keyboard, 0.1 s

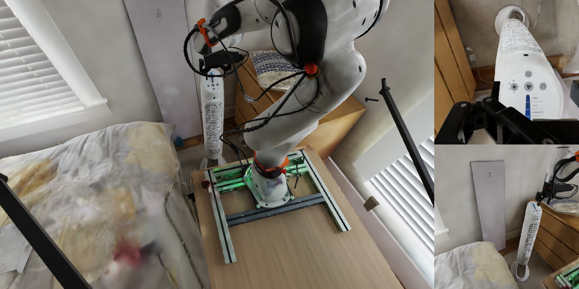R -9 591 814, 0 100 10, -98 1 -18, 80. Camera 958, 0 81 58, 100 0 0

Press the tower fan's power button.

> s1 z8
